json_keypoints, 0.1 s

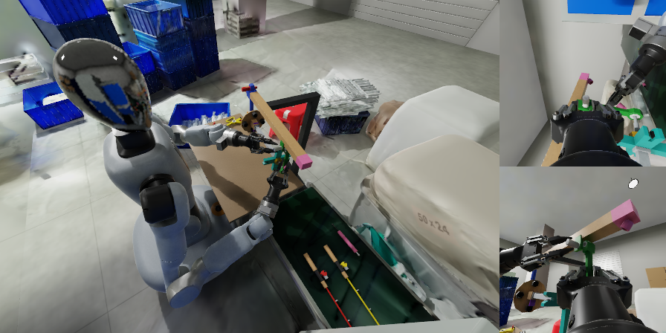R 481 -170 691, 70 51 49, 60 -80 -1, 18. L 443 -134 750, 49 -85 19, -4 -24 -97, 33. Camera 75 -585 1304, 32 57 -76, 87 -49 0
{"right": {"points": [396.5, -232.0, 631.9, 469.7, -155.1, 691.0, 492.3, -185.6, 690.5]}, "left": {"points": [385.0, -32.2, 727.1, 442.3, -140.9, 724.5, 444.6, -127.9, 776.0]}}

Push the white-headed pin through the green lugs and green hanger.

{"right": {"points": [396.7, -232.0, 632.1, 475.3, -162.5, 691.2, 487.2, -178.6, 690.9]}, "left": {"points": [386.6, -36.7, 727.2, 444.2, -145.4, 723.9, 446.4, -132.1, 776.6]}}
